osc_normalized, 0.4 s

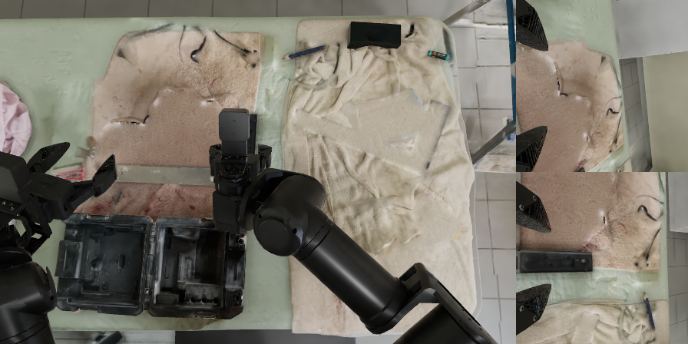R 492 46 84, 55 -1 -84, -3 -100 -1, 67. L 477 340 143, 77 -23 -60, -27 -96 2, 92. Camera 302 -2 853, 17 2 -98, 0 -100 -2

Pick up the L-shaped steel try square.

[-0.041, -0.033, -0.253, -0.004, 0.006, -0.019, -0.30, 0.000, 0.000, 0.000, 0.000, 0.000, 0.000, -1.00]
